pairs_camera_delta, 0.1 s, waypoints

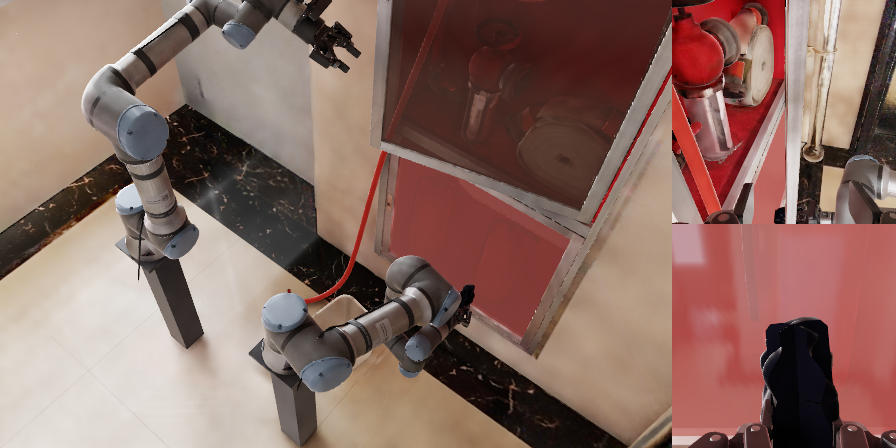R 446 271 2242, 62 -41 67, 77 51 -39, 36. L 42 -422 1672, 79 60 13, -45 71 -55, 66. Camera 2253, 0 -61 -79

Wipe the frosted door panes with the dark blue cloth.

R: position x=+30 y=+16 z=-15 rotation rx=+0.1 ry=+0.2 rz=-0.2 grip=-36 | L: position x=+0 y=+1 z=+0 rotation rx=+0.1 ry=+0.0 rz=-0.2 grip=-1
